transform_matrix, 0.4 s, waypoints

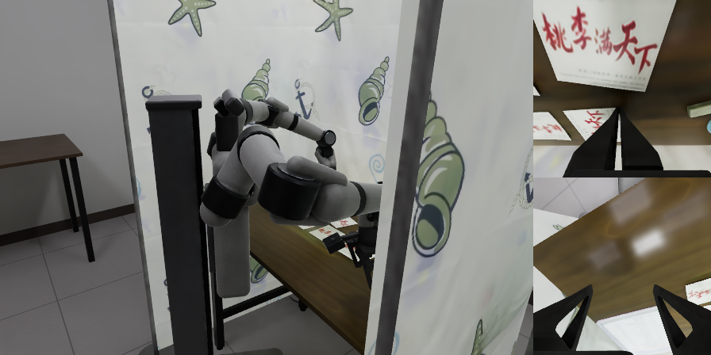R 342 -214 80, -2 -1 -100, 2 100 -1, 89. L 461 402 13, 9 -3 -100, -27 96 -5, 3. Base. Camera -24 -947 616, 15 93 -34, 99 -16 0
right matrix: -1.000 0.021 -0.015 0.342 0.022 1.000 -0.015 -0.214 0.015 -0.015 -1.000 0.080; gripper: 0.089
left matrix: -0.959 -0.269 0.090 0.461 -0.272 0.962 -0.028 0.402 -0.079 -0.052 -0.996 0.013; gripper: 0.003
base: 0.000 0.000 0.000

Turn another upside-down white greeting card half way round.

right matrix: -1.000 0.020 -0.015 0.342 0.020 1.000 -0.015 -0.214 0.014 -0.016 -1.000 0.079
left matrix: -0.845 -0.525 0.101 0.458 -0.528 0.849 -0.003 0.383 -0.084 -0.056 -0.995 0.013; gripper: 0.002
base: 0.000 0.000 -0.001
